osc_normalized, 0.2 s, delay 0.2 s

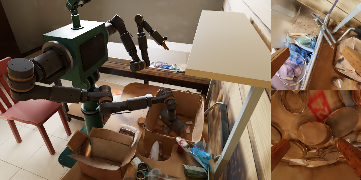R 586 -46 33, 8 33 -94, -86 50 10, 63. L 417 421 351, 73 4 -68, 35 -88 31, 72. Camera 631 -813 826, -28 78 -56, 94 34 0

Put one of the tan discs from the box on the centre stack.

[0.009, 0.001, 0.012, -0.002, 0.003, 0.001, -0.72, 0.000, 0.000, 0.000, 0.000, 0.000, 0.000, -1.00]
